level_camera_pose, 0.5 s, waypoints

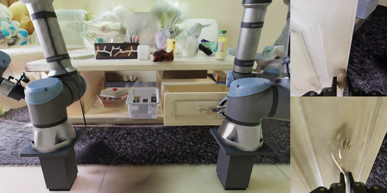R 377 383 864, -57 41 71, 0 87 -50, 9. L -543 344 874, 63 64 43, 56 0 -83, 17. Camera 493, 0 33 94, 100 1 0
R594596466443541571500587450009 L364586469563564543556500417017

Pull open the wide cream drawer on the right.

R594596456443541571500587450000 L354586464570564532542500409000
